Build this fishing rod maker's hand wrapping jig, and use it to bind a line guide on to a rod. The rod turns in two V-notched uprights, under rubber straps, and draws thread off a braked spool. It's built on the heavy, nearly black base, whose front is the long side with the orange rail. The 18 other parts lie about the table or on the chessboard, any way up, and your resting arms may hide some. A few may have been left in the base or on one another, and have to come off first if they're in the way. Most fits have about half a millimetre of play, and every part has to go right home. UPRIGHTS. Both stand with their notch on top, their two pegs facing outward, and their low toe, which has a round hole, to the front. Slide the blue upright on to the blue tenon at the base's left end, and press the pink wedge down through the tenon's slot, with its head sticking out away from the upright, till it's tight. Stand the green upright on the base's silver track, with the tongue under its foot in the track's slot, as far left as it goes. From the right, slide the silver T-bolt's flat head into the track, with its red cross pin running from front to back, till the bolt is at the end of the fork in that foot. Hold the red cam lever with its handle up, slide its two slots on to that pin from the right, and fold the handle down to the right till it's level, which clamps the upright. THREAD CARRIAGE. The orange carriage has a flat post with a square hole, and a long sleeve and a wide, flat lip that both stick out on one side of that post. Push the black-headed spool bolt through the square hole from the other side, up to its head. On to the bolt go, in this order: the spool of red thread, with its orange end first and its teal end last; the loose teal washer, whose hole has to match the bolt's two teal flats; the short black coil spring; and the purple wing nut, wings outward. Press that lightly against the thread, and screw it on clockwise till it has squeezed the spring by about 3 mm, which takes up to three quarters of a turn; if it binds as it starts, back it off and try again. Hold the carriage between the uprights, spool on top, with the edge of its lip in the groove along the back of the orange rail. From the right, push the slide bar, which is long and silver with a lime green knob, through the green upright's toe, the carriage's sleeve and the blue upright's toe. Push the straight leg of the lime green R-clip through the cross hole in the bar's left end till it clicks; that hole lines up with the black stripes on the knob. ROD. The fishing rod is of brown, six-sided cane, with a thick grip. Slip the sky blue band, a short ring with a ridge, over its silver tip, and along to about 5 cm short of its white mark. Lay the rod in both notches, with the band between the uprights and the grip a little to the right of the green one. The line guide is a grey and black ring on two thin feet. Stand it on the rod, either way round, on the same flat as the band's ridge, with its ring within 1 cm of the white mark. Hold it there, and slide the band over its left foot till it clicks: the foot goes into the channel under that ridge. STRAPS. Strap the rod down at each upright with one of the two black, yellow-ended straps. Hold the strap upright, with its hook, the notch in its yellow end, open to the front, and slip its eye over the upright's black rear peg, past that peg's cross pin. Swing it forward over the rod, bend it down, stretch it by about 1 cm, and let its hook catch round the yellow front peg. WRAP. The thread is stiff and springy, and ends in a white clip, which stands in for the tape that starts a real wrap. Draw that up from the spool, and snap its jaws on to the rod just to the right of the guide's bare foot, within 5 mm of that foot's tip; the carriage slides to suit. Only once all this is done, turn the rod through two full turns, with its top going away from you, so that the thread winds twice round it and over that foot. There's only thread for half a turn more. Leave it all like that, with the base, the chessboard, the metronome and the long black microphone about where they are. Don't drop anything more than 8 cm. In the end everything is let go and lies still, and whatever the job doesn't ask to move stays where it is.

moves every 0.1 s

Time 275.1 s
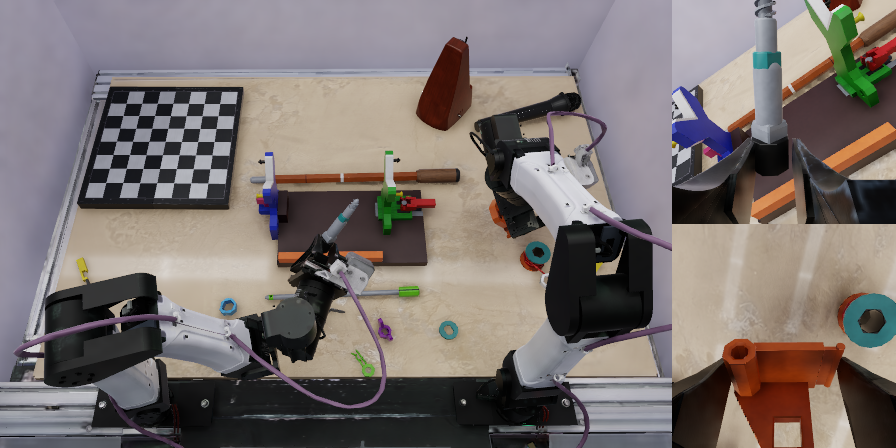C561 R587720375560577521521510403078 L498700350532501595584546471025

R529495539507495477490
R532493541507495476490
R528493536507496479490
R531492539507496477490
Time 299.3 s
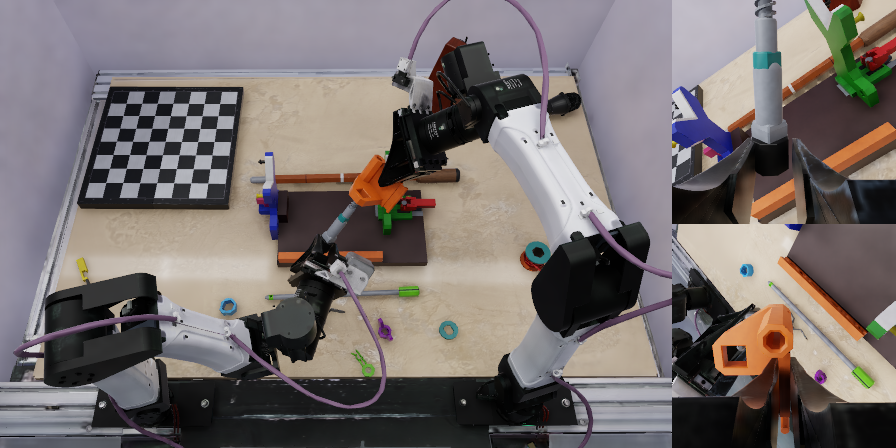C561 R518682368425565511562564545007 L498700350532501595584546471025

R496507499500500501494
R494507497500501502494
R492506496500500502494
R492503495500499502494
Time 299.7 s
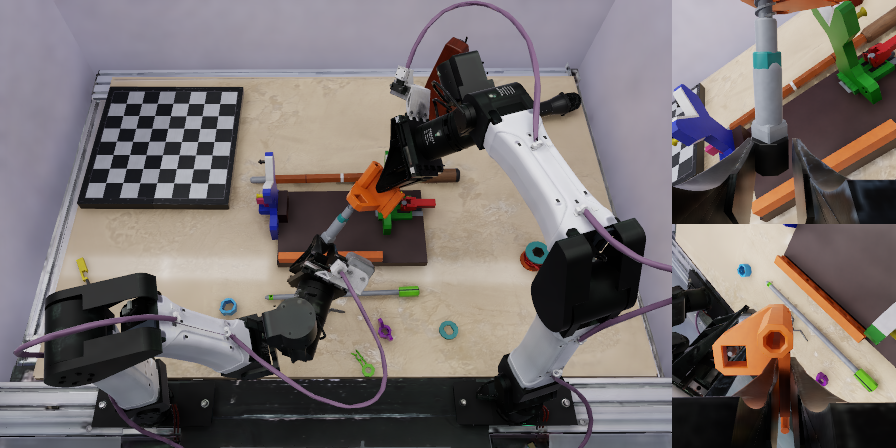C561 R517686367425565510563566542007 L497700350531502595584547472025

R493500494502498500494 L501498500
R494501493503498499494 L503497500
R493503492503499499494 L504496500
R492505492503500500494 L505496500501503498490
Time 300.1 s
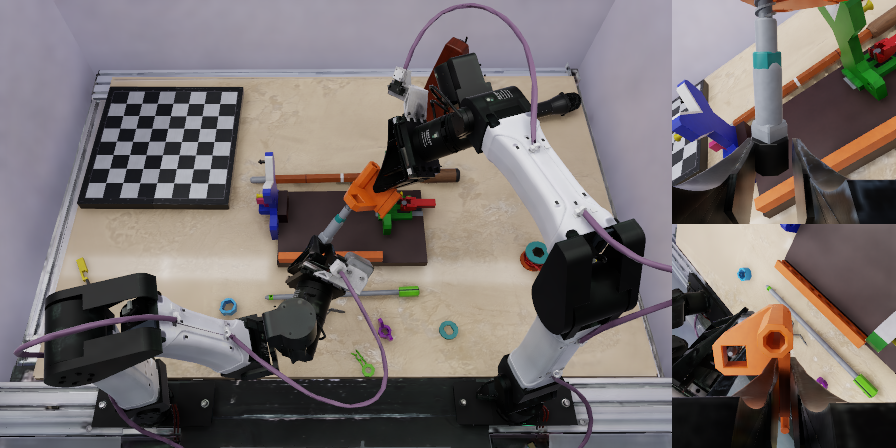C561 R516687368425565512563565543007 L496701350529502596584548474025

R491506490 L505495500501503498490
R490507489500498501494 L506495500501503497490
R490506489499497500494 L507494500501503497490
R491506489498496499494 L508494500501503497490
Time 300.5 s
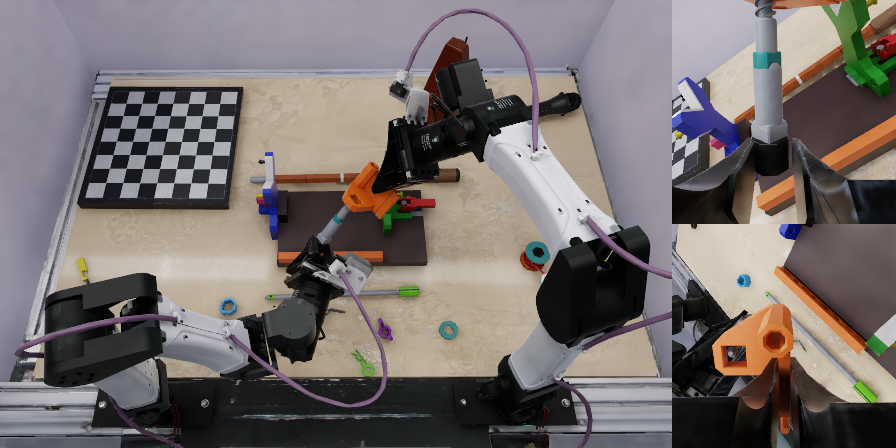C561 R515687368424563515563565543007 L495701350528503596583549474025

R492506489498496498494 L508494499501503497490
R492506488498496498494 L508494499501504497490
R492506488498496498494 L508494499501503497490
R492506488498496498494 L508494499501503497490
R492506488498496498494 L507494499501503497490
R492506488498496498494 L507494499501503497490
R492506488498496498494 L507494499501503497490
R493507488498496498494 L507494499501503497490
R492507489498496498494 L507494499501503497490
R492507488498496498494 L507494499501503497490
R493507488498496498494 L507495499501503497490
R493507488498496498494 L507495499501503498490
R493508488498496498494 L507495499500503498490
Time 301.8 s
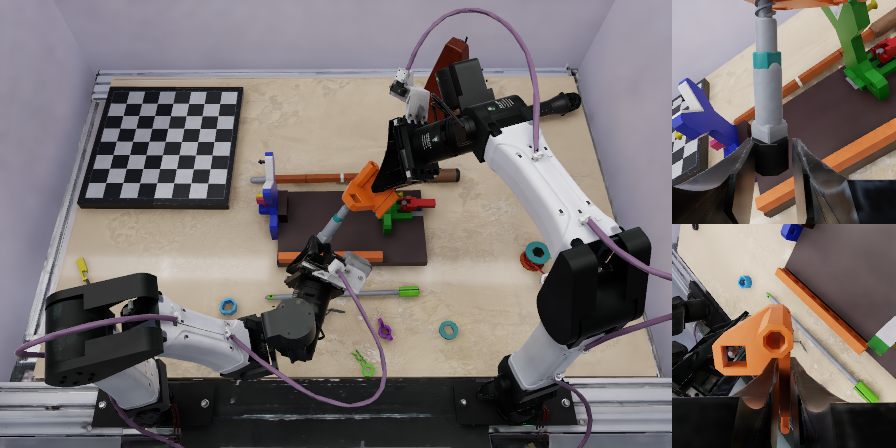C561 R515686368424563516563565543007 L495701350528502596584547474025

R493509489498496498494 L506496499500503499490
R493509489497496498494 L506496499500503499490
R493509488497496498494 L506496499500503499490
R493509488497496498494 L506496499500503499490
R493509488497496498494 L506496499500503499490
R493509488497496498494 L506496499500503499490
R493509489497496498494 L506496499500503499490
R493509489497496498494 L506496499500503499490
R492509488497496498494 L506496499500503499490
R493509489497496498494 L506496499500503499490
R496505491497496498494 L506496499500503499490
R499501493497496498494 L506496499500503499490
R501498494497496498494 L506496499500503499490
R503495496497496498494 L506496499
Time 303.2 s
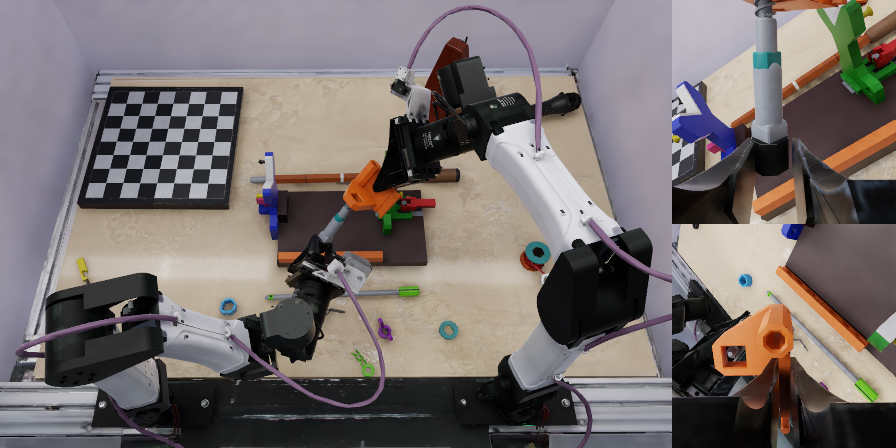C561 R516686367424564515563565543007 L497700350531500595585545472025

R504494498497496498494 L504498500
R505491502499497499494 L496503501499498503490
R504489507503498500494 L489509501498495505490
R502489508505498501494 L486511501498494506490
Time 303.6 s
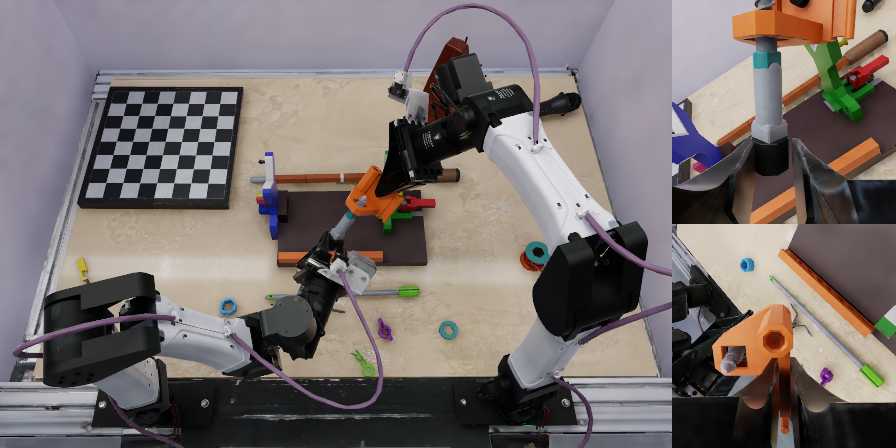C561 R516685365425566509563566541007 L501697349537498593585542467025

R501490508505499501494 L486513502498493506490
R501491508504499501494 L486513502498493506490
R501491508504499501494 L486513502498493506490
R501491507504500501494 L487512501498494505490
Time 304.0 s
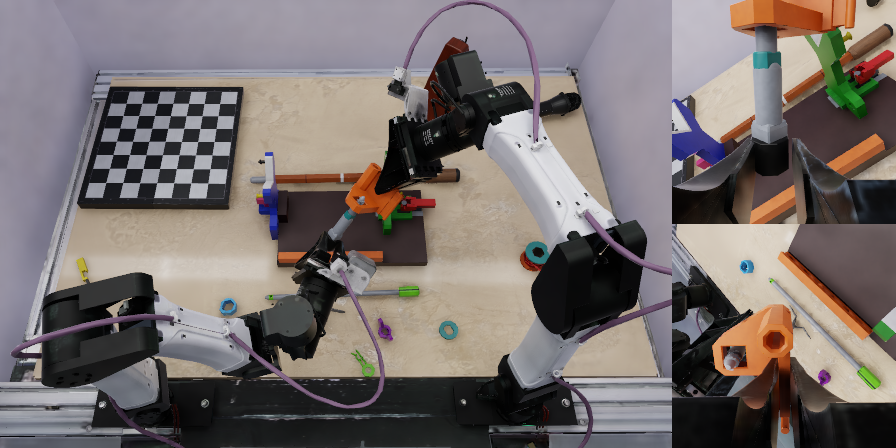C561 R516685366425566510563565543007 L500697350535499594584544469025

R502493505503500501494 L489510501499495504490
R501496501 L492508500499497503490
R500497500 L495506500
R499497499 L497505500
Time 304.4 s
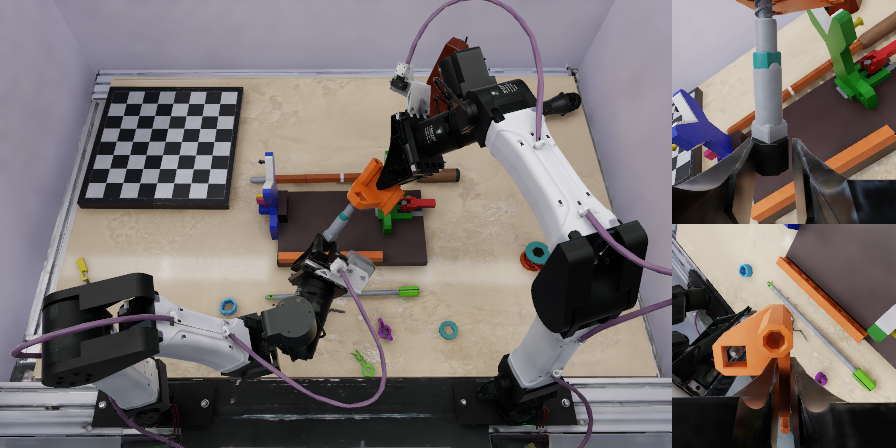C561 R517684367425565511563565544007 L498699350532501595584546471025

R499498499 L499503500
R499498499
R500499498
hold
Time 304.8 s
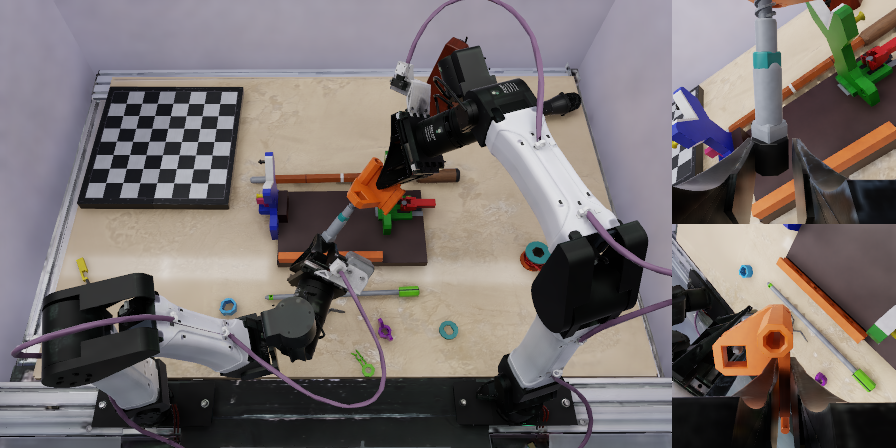C561 R517684368425565511563565544007 L497700350532501595584546471025

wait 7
R498502499
R497504499500499499494
R494505498500499501494
R492506497500500503494
R492509496498499502494
R492509493497498502494
R492507494498498500494
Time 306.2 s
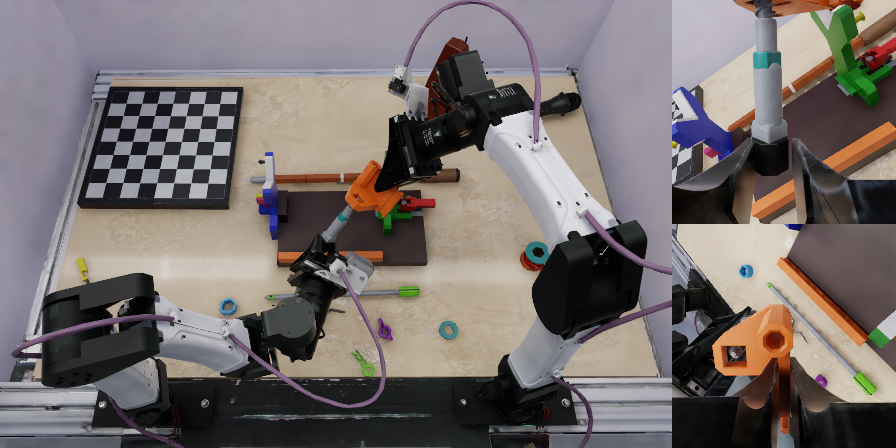C561 R516685367424564511561565544007 L497700350532501595584546471025

R494509495499499498494
R493511496500501498494
R493512497501502499494
R494512497500503500494
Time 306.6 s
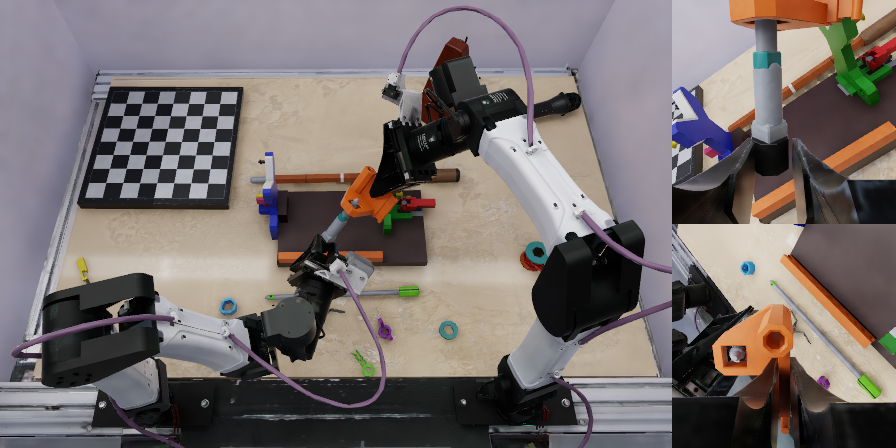C561 R514687365424564509560566545007 L497700350532501595584546471025

R494509498499502502494
R495507499
R496506500499501500494
R497505499500501498494
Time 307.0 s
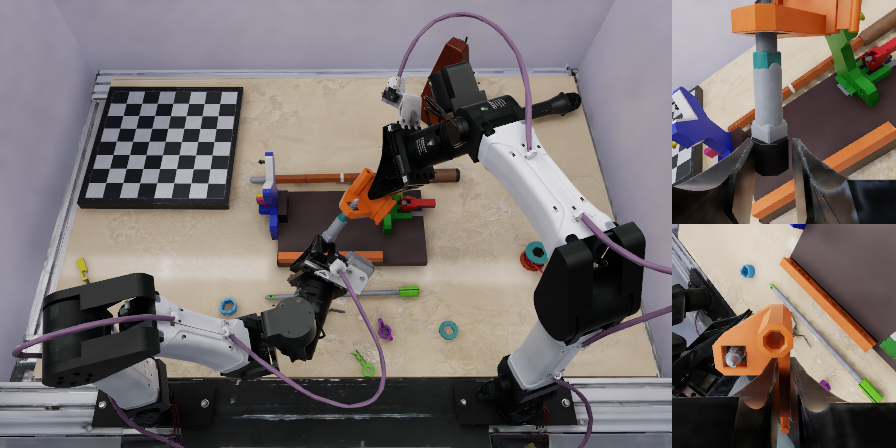C561 R514688365423563510560566545007 L497700350532501595584546471025

R498504499
R498504499
R499504500
R499504500
R499504500
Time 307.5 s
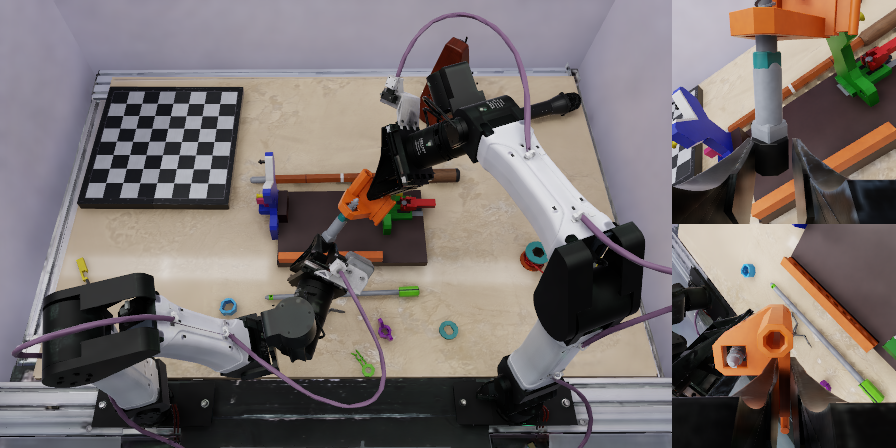C561 R513688365423564510560566545007 L497700350532501595584546471025

R499504500
R500504500
R500503501
R501502500
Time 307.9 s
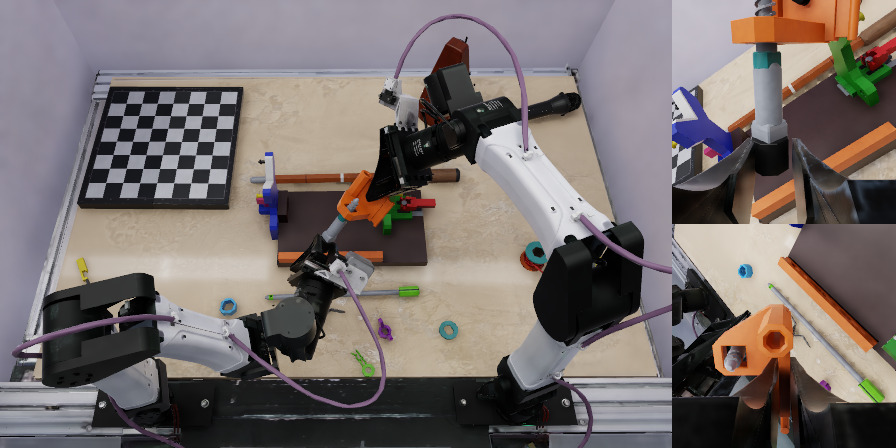C561 R513689365424565510562565544007 L497700350532501595584546471025

hold
R499502499
R498504498
R495505497
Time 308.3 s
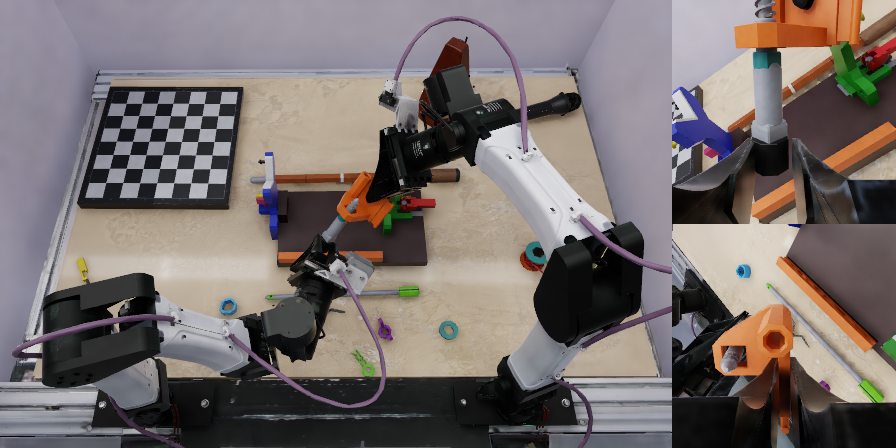C561 R513690365425565510562565544007 L497700350532501595584546471025

R493505496500500502494
R493505496
R494506496499499501494
R495505498
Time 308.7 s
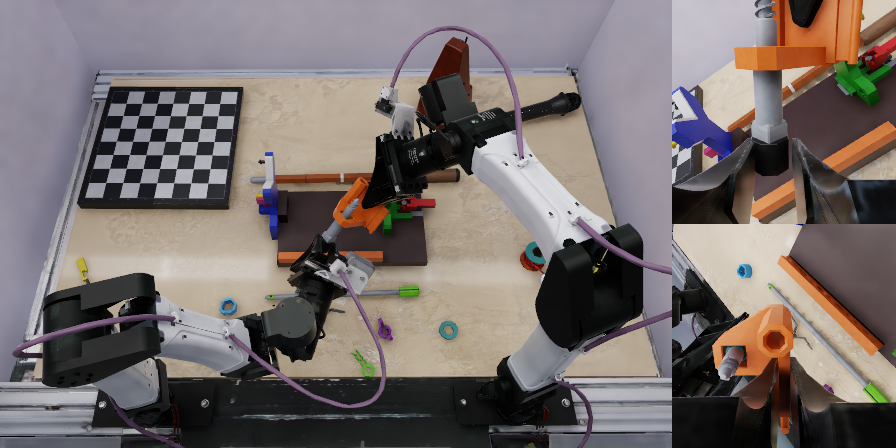C561 R511692363424564510562566544007 L498700350532501595584546471025

R495506498500499499494
R495508497
R494509497501500500494
R494508496500501501494
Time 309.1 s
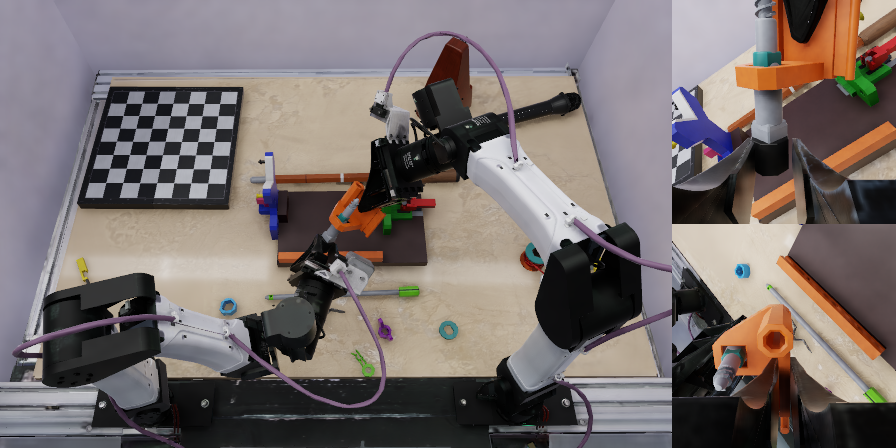C561 R510694363424565510562565544007 L498700350532501595584546471025

R494506496499500502494
R495503498
R496504497499499500494
R496506497
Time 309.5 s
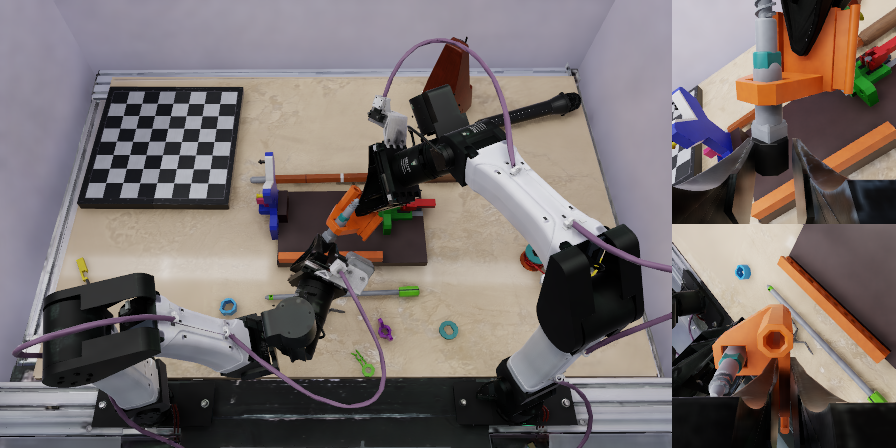C561 R508695362424564510562566544007 L498700350532501595584546471025

R496506497
R496506497500499499494
R496506498
R497505498
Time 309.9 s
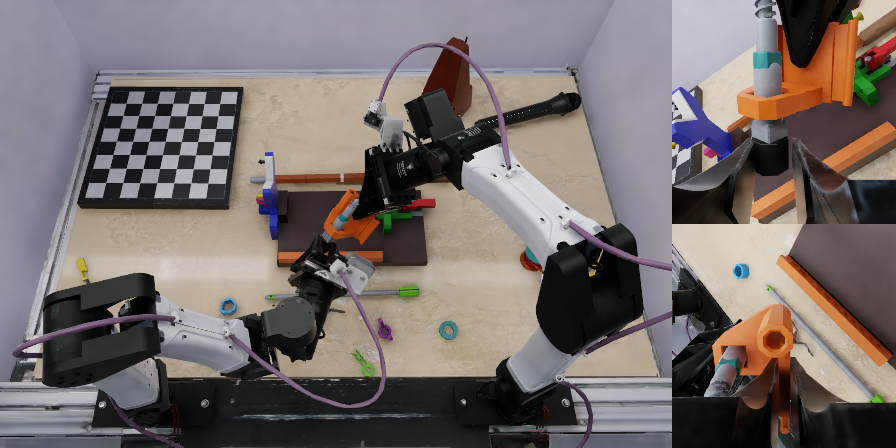C561 R507697361424565510562565544007 L498700350532501595584546471025

R498503499500500501494
hold
hold
hold
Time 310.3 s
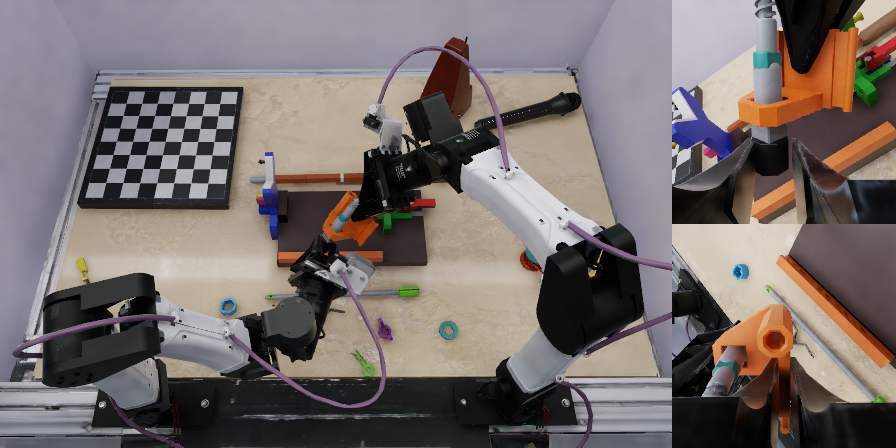C561 R507698361424565510562565544007 L498700350532501595584546471025

hold
R498501500503497501494
R496502500506494501494
R495503500505496501494
R494504499503498501494
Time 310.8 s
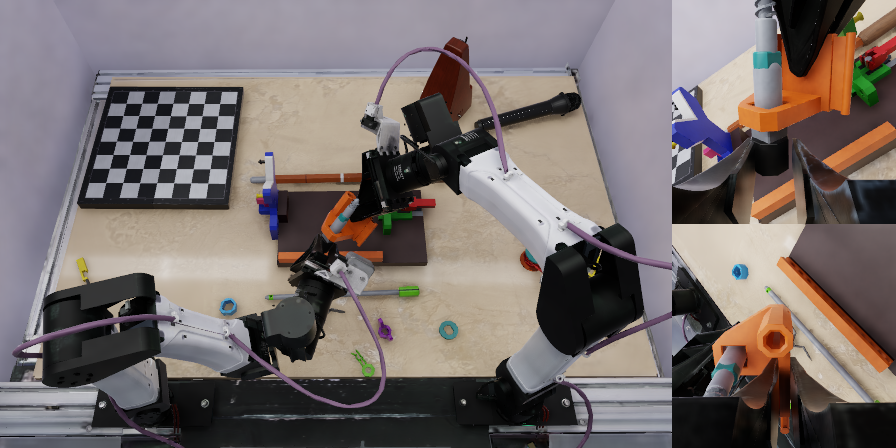C561 R506698361424564510560565547007 L498700350532501595584546471025

R496505496499502499494
R498505495495505497494
R499503496495505497494
R500504496495505496494
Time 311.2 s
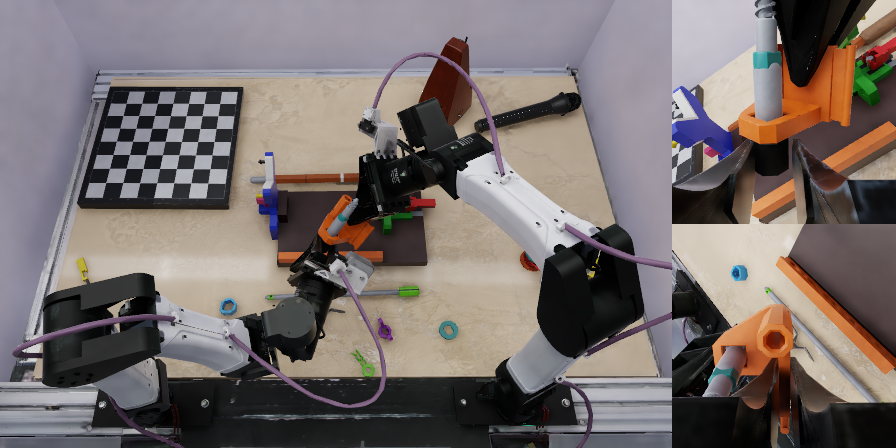C561 R505700360425565511562565544007 L497700350531501595584546472025

R501505495496506495494
R499506496499503497494
R497505498502500500494
R497505499502498501494
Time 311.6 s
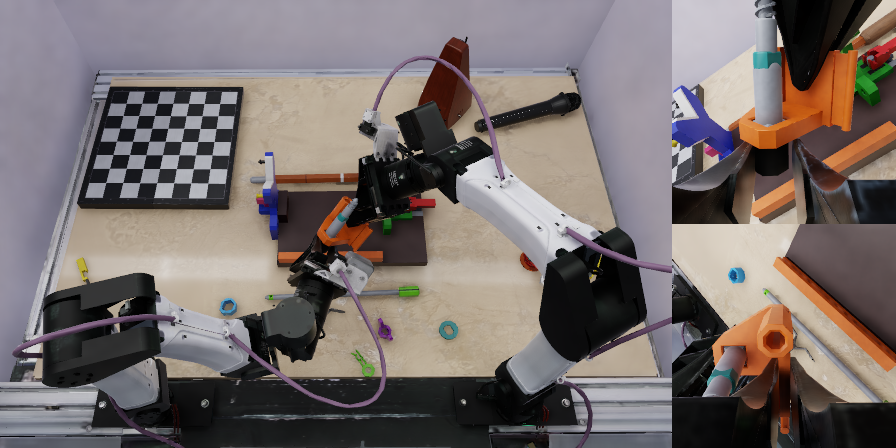C561 R505700359426566513564564543007 L497700350531501595584546472025

R498504499500497501494
R498504499500497501494
R498504499500497501494 L502499500
R498504499500497500494 L501499499
R498504499499497500494 L501499500
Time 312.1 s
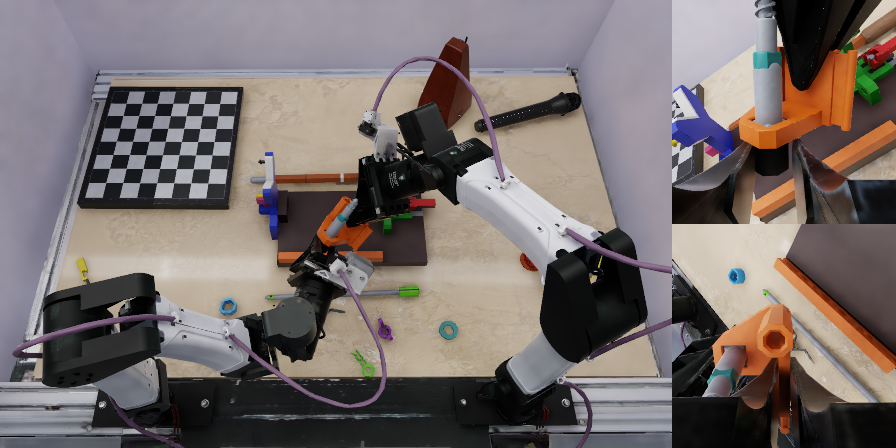C561 R505700359426565513564564544007 L497700350531502595584547472025

R498504499
R498504499
R499504499 L501499499
R499504499 L502499499
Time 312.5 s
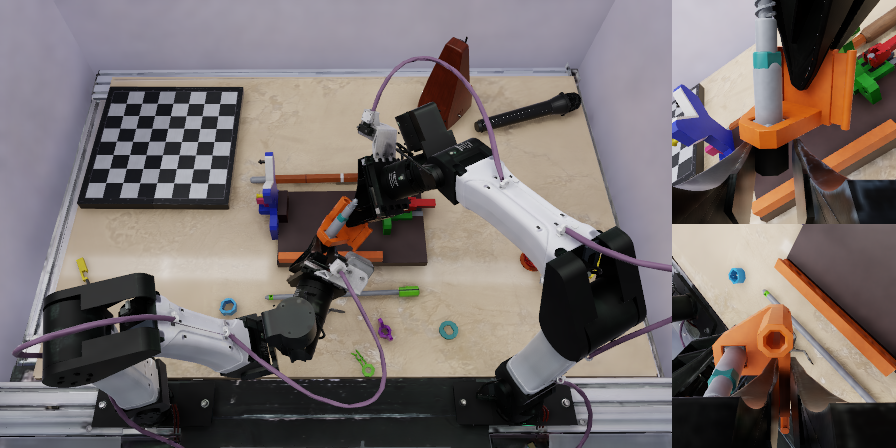C561 R504700359425565512563564545007 L497700350531502595584547472025

R499503498 L502498500
R500502499 L502497500
L502496500
L502496500
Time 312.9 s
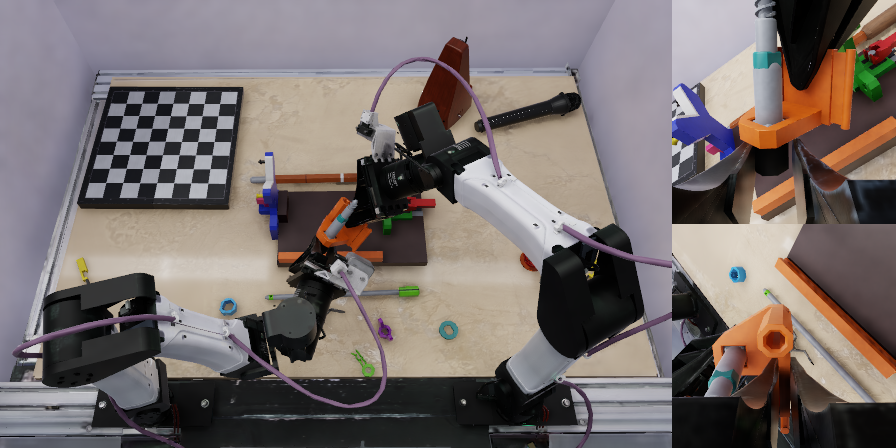C561 R504701359425565511562564545007 L497701350531502595583548472025

L502496500
L502496500
L502496500
L502496500
L502496500
L502497500
L502497500
R501501499500500500524 L502497500
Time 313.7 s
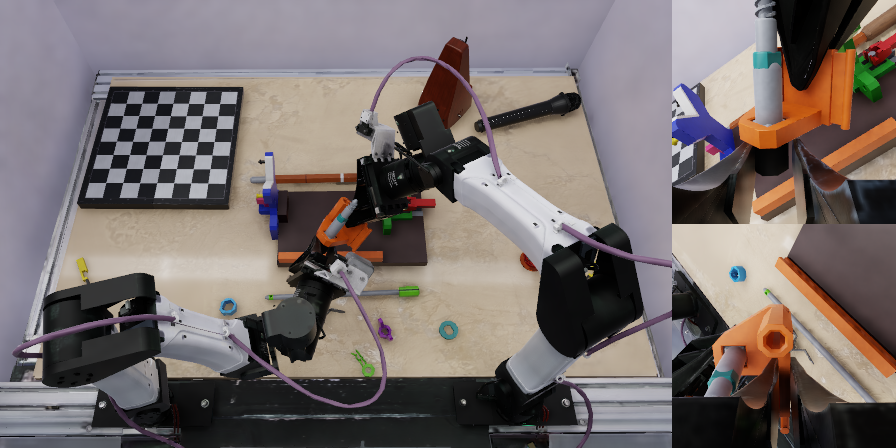C561 R504701359425565511562564545008 L497700350531502595583547472025

R501501499500500500524 L502497500
R500501499500500500521 L501498500
R500499502 L498502501
R500498504 L496505501499498504490
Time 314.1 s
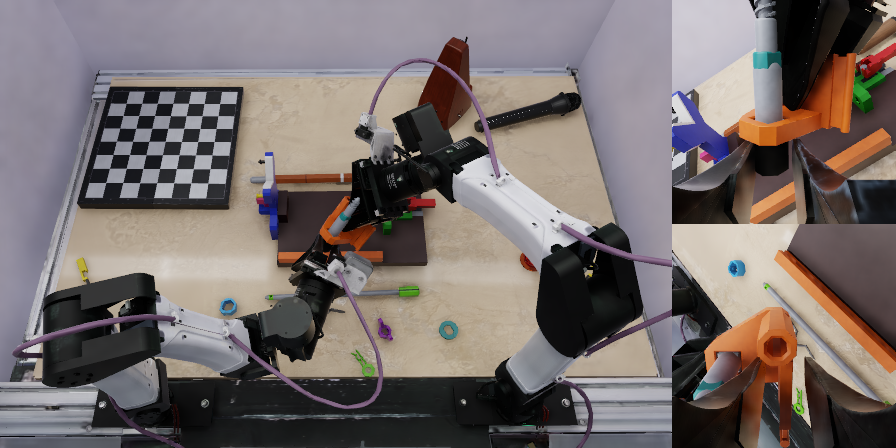C561 R504701358426566509563564544029 L498698350533499594585544470025

R500498504 L496505501499498504490
R500498504 L496505501499498504490
R505493503 L496505501499498504490
R511489502 L496505501499498504490
R520481500 L497505500500498503490
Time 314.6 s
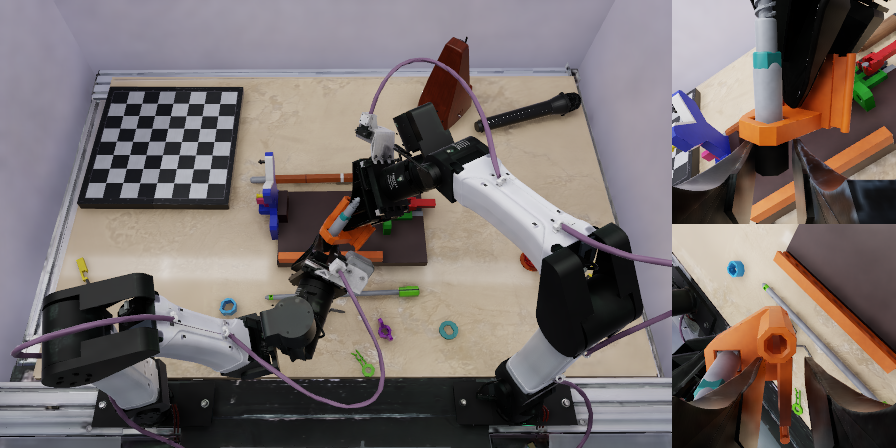C561 R505702358426566509563564544029 L498699350533501594584545470025

R528472497 L497504500
R530465495 L498501500
R528460495503500502500
R532466494505498498500 L496499503504503506490
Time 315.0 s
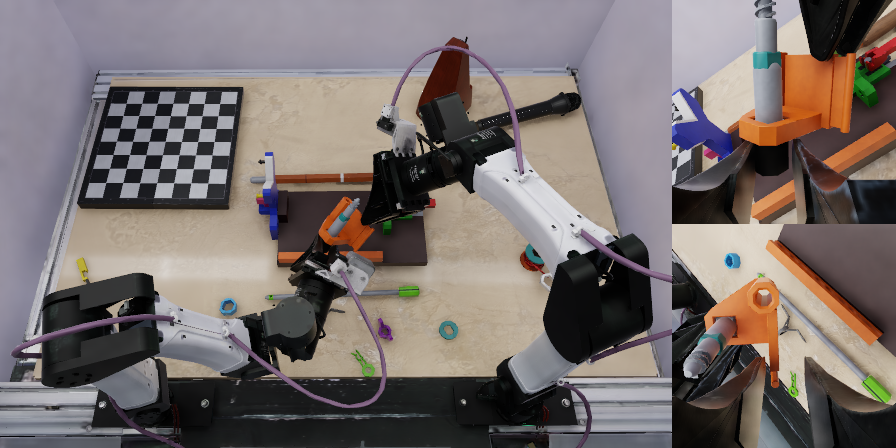C561 R513697359426567511564564542029 L498699350532501595584546471025

R538476493505497492500 L494497506509507512490
R545489493505496489500 L493496507511509515490
R549498493505496487500 L492498507511510516490
R553505493505496485500 L494496506511510515490
